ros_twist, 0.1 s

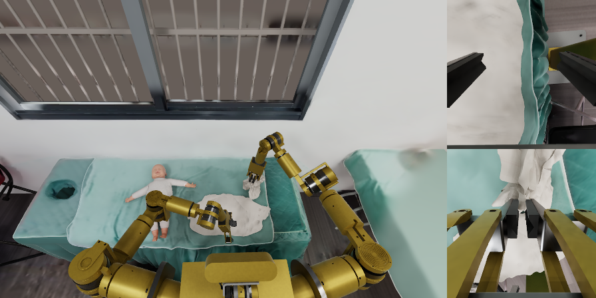R 550 -167 170, 7 3 -100, -43 -90 -6, 9. L 270 -30 83, -1 -26 -97, -100 7 -1, 90. Camera -87 47 1286, 62 -3 -78, -3 -100 1

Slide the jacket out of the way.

right_twist: {linear: {x: 0.004, y: 0.017, z: 0.007}, angular: {x: 0.00, y: 0.00, z: -0.04}}
right_gripper: {position: 0.000}
left_twist: {linear: {x: 0.000, y: 0.000, z: 0.000}, angular: {x: 0.00, y: 0.00, z: 0.00}}
left_gripper: {position: 0.091}
